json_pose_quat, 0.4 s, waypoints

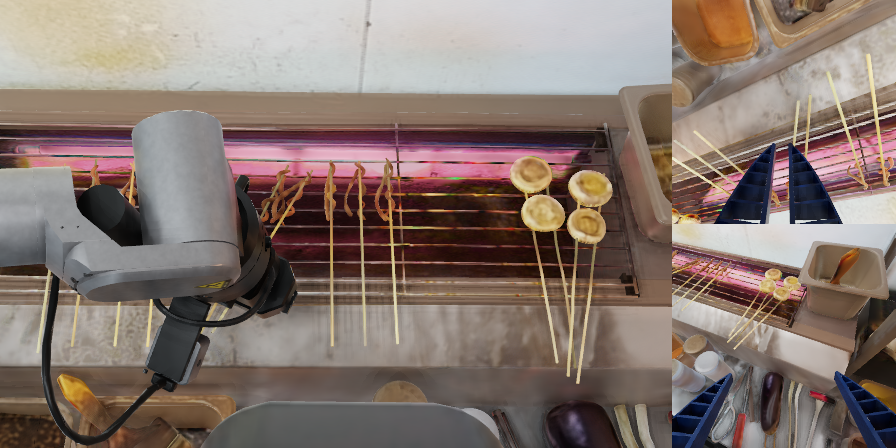R 243 -411 290, 74 33 -59, 40 -92 -1, 102. L 378 56 213, 19 -8 -98, 40 92 1, 13. Camera 16 -4 1043, 47 -4 -88, -1 -100 4
{"right": {"position": [0.243, -0.411, 0.290], "rotation": [0.097, -0.872, -0.179, -0.445], "gripper": 0.102}, "left": {"position": [0.378, 0.056, 0.213], "rotation": [0.103, 0.204, 0.973, -0.019], "gripper": 0.013}}

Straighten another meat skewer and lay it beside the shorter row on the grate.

{"left": {"position": [0.377, 0.073, 0.209], "rotation": [0.103, 0.234, 0.966, -0.023], "gripper": 0.012}}
